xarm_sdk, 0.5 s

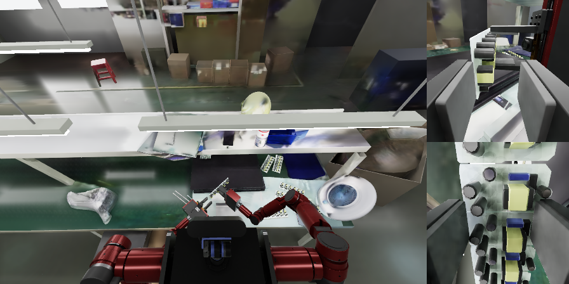R 453 -29 175, 71 71 0, 0 0 -100, 41. L 376 55 175, 70 -72 -1, -72 -70 3, 28. Camera -117 -2 1258, 68 1 -73, 0 -100 -2
right.set_servo_cartesian([452.8, -28.6, 175.3, -90.0, -0.1, -45.1])
right.set_gripper_position(446)
left.set_servo_cartesian([375.8, 54.6, 174.9, 102.6, -88.4, 31.5])
left.set_gripper_position(309)

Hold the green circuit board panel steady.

right.set_servo_cartesian([452.8, -28.5, 175.4, -90.0, -0.1, -45.1])
right.set_gripper_position(0)
left.set_servo_cartesian([409.1, 35.7, 175.4, 97.6, -88.7, 36.6])
left.set_gripper_position(305)
